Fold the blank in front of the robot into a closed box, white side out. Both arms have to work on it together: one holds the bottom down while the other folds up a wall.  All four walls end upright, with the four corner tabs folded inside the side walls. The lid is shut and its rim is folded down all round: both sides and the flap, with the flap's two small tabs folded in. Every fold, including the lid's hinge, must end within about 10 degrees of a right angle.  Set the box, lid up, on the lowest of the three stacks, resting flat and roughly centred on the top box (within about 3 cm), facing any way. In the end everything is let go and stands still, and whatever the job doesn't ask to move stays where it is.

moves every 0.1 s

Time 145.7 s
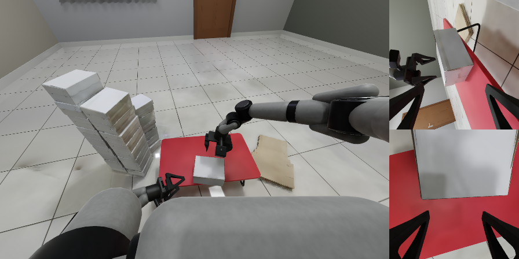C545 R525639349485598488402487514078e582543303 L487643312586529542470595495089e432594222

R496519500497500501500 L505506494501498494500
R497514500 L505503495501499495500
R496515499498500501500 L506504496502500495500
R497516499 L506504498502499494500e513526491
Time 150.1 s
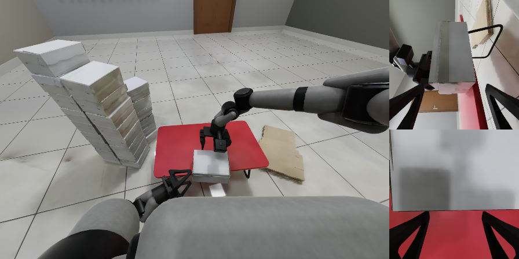C545 R517624339486597479401486502078e583535301 L496626309585504553496600498089e459605209

R501488504501501500512 L506498505
R503487501502501499512 L507499505
R504485500502501499508 L508500506
R504485499502501499500 L508501506
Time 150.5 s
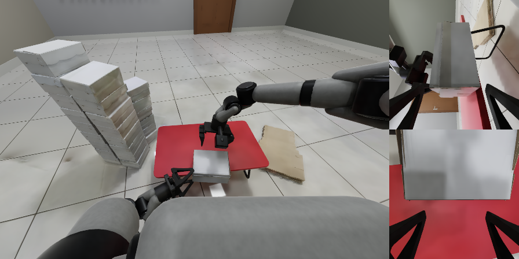C545 R518618339486597482401486502089e584531300 L498625310585504553497600499089e461606210

R505486499 L508501507
R505486499502501499500 L508501507
R504487500502501500500 L508501506
R503490494502501500500e511495492 L505501505500499500495
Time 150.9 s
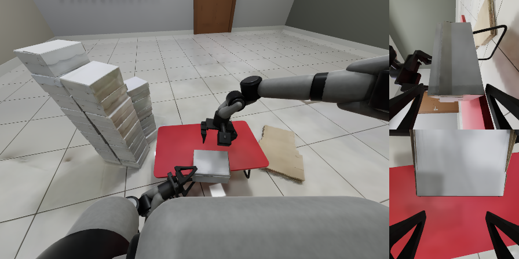C545 R520613338486598485401487502089e587527298 L501625312585503553497600499089e461607211

R504494489502502499500 L502501503500499500495
R504496487502502499500 L501501502500500500495
R505496489503501499500 L501501502500500500495
R506495489503501500500 L501501502500500500495
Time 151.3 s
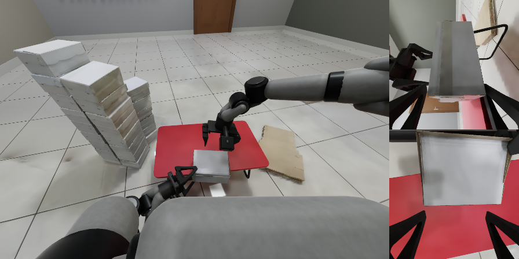C545 R521611333487598488401487503089e591524294 L501625312585503553497600499080e462607211

R504495488503501500500 L501501501500500500495
R504497492 L501501501
R503499491502501500500 L501501501500500501495e505502501
R502501490 L501501501500500501495e505502501
